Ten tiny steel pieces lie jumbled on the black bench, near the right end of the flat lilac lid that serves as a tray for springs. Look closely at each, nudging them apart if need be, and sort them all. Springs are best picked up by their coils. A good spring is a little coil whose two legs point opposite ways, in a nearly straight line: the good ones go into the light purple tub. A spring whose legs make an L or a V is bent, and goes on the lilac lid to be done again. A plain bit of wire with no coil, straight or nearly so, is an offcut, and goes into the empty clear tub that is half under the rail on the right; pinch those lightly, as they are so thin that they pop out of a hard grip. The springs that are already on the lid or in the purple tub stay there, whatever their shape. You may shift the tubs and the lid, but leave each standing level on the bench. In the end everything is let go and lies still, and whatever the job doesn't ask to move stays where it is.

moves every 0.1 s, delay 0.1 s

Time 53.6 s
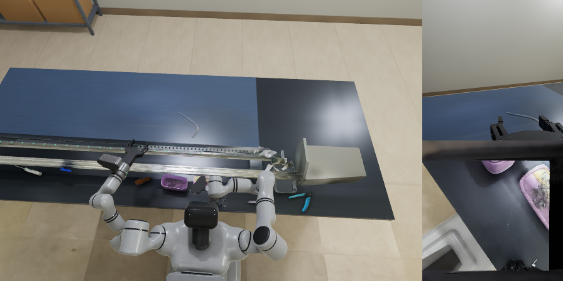C562 R505829328500600500561500579007e557749329 L414763388528528592596498472066e410780281

R499503499500500500495
R498502499500500500495
R499501500500500500495
hold
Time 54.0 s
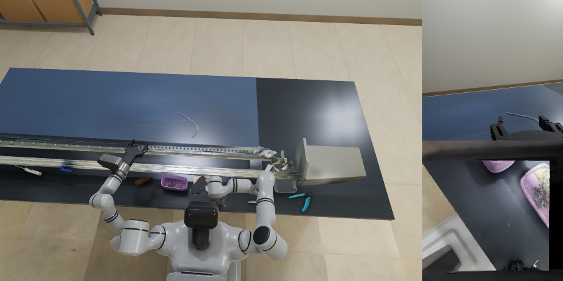C562 R505830328500600500561500579005e557750329 L414763388528528592596498472066e410780281

hold
R499501500500500500507
R499497500
R499492500
R499480500
R500472501
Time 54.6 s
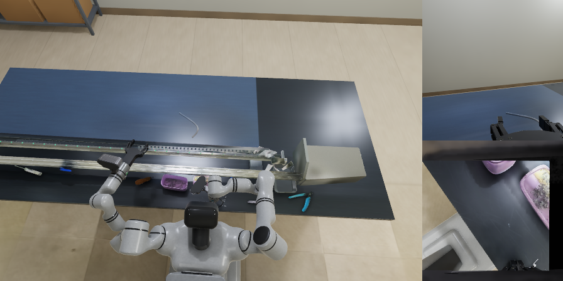C562 R505828328500600499561501579005e557749329 L414763388528528592596498472066e410780281

R500482501
R501494501
hold
hold
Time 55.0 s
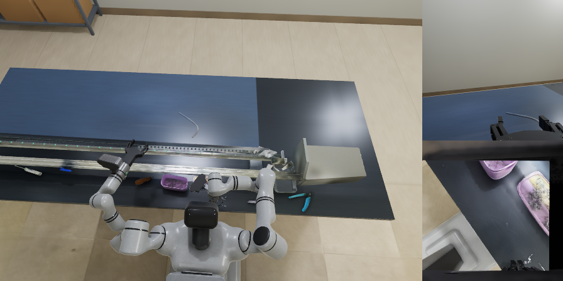C562 R505822328500600500561500579005e556746331 L414763388528528592596498472066e410780281

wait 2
R495499504501502501500e498499501
R480496514503508503500e489498502
R460492527506515506500e477496503
R444488534507520509500e466494503
R435485536507524510500e459492501
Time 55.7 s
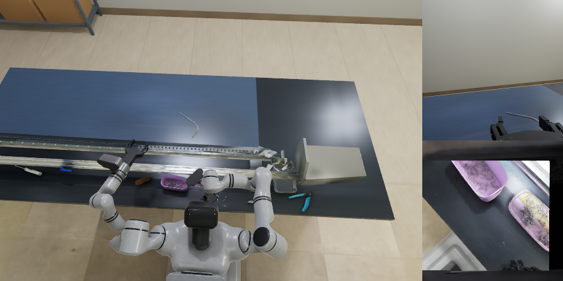C562 R495819336495600506574500567005e550744332 L414763388528528592596498472066e410780281

R431484535507526511500e454491498
R432485529506526511500e453491494
R439488523505526510500e454492490
R448491516504523508500e458494488
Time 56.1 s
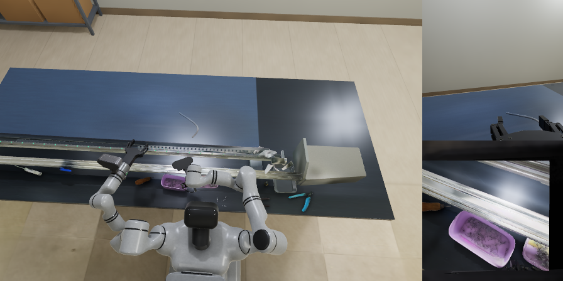C562 R469813351485597519594508532005e533741331 L414763388528528592596498472066e410780281

R459495509502518507500e465495487
R470498505501513505500e475497489
R483500503501508502500e484498492
R492501499501503501500e492500496
